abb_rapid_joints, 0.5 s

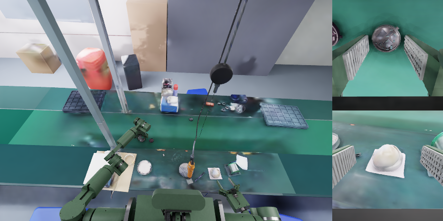R joints 88 -15 1 129 -78 -64 -61, 296 -369 94, 88 24 -42, 26 -96 0, 82. L joints -150 -103 133 -29 -26 79 143, 642 263 18, 14 2 -99, -9 100 0, 50. Camera -48 38 1249, 64 1 -77, 3 -100 1
T_ROB_R: MoveAbsJ [88.2,-14.8,1.0,129.4,-77.8,-64.4,-60.7], vmax, fine, tool0;
T_ROB_R: g_MoveTo 82.4;
T_ROB_L: MoveAbsJ [-149.8,-102.8,132.8,-28.7,-25.6,78.6,143.2], vmax, fine, tool0;
T_ROB_L: g_MoveTo 50.0;

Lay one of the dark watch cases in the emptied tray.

T_ROB_R: g_MoveTo 85.2;
T_ROB_L: MoveAbsJ [-148.9,-102.6,132.3,-30.5,-24.6,79.2,142.9], vmax, fine, tool0;
T_ROB_L: g_MoveTo 34.5;
